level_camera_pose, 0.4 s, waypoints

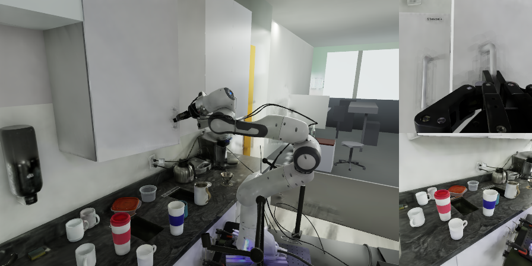R -124 214 1251, -77 44 47, -52 1 -86, 9. Camera 817, 0 22 98, 100 0 0
R469553563423544547448501414009

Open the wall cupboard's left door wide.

R484553536429542556438500422000
